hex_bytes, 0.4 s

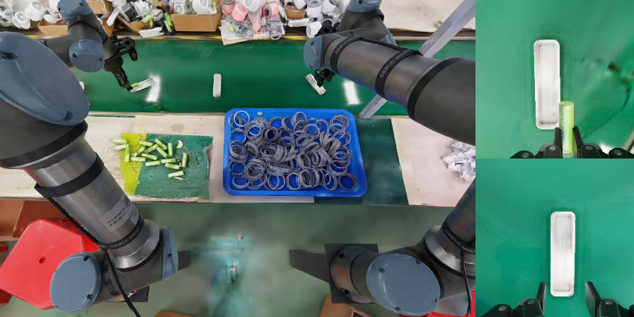R 330 708 593, 0 100 0, 85 -1 52, 42. L -432 711 578, 0 100 0, 46 0 -89, 13. Camera 755, -1 93 36, 100 1 0

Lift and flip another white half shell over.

8058038F98008008008419407758E1800800800FFF
